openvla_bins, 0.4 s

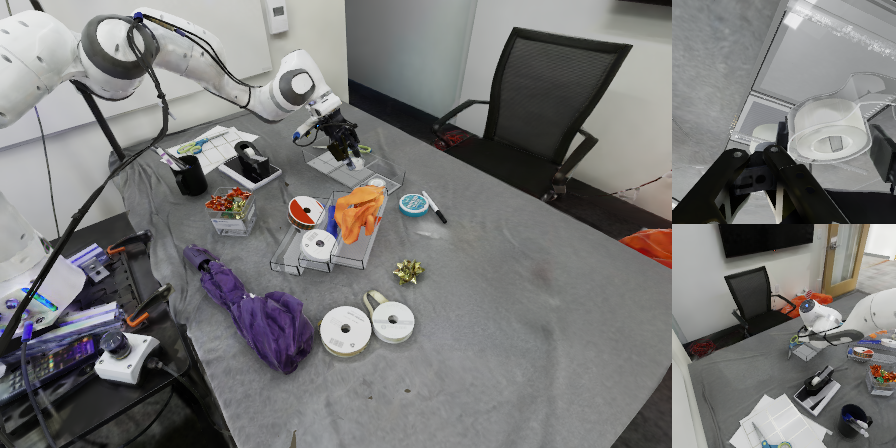R 60 -189 1052, 52 79 34, 42 -58 70, 59. Camera 629, -6 -73 -68

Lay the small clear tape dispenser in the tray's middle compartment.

127 133 131 128 128 128 55
